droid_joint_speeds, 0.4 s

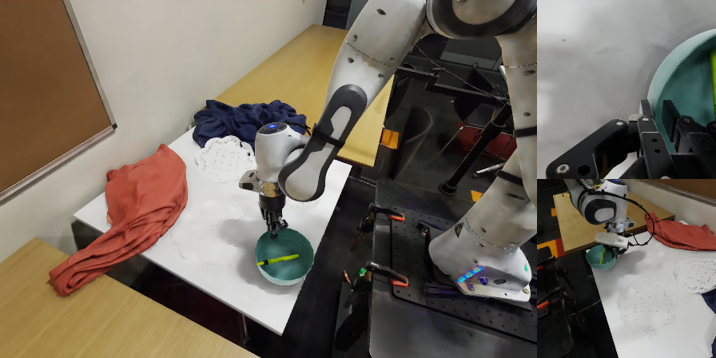R joints -18 38 16 -128 -8 158 -44, 485 24 60, -13 12 -98, -71 68 18, 17. Camera 401 503 739, 17 -71 -69, -95 -30 8

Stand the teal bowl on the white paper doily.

[0.00, 0.00, 0.00, 0.00, -0.01, -0.01, 0.01, 1.00]
